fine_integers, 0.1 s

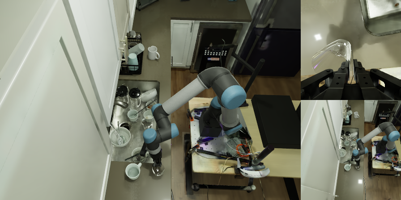R 392 386 83, -23 21 -95, -25 -96 -16, 7. Camera 425 849 1425, 3 -58 -82, -100 -5 0
39221,38641,8322,-29088,3449,3746,685

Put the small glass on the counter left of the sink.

39119,38596,8106,-29116,3424,3793,0
